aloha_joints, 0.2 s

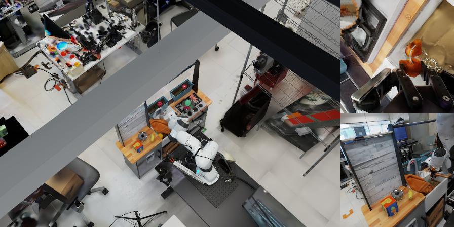R joints 15 82 -41 -93 -32 198 11, 661 -230 172, 43 -41 -81, -48 65 -59, 34. Camera -612 942 3153, 39 -34 -86, -64 -76 1
[0.257, 1.431, -0.710, -1.618, -0.562, 3.459, 0.186, 0.39]

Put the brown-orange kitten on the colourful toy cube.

[0.030, 1.150, -0.422, -1.725, -0.789, 3.346, 0.169, 0.00]
